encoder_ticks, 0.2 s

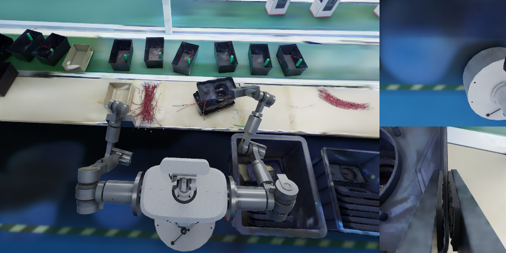R joints 151 -93 -70 -70 1 89 -29, 760 -316 167, 68 19 -71, 27 -96 0, 2. L joints -119 -88 104 -107 -12 134 -20, 482 430 25, 0 0 -100, 0 -100 0, 94. Camera -149 -14 1324, 46 1 -89, 4 -100 1
3768,984,1250,1249,2062,3059,1718,2,693,1049,3231,828,1911,3576,1824,94

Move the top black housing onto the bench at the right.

3765,985,1249,1247,2064,3055,1721,0,693,1049,3231,828,1911,3576,1824,94
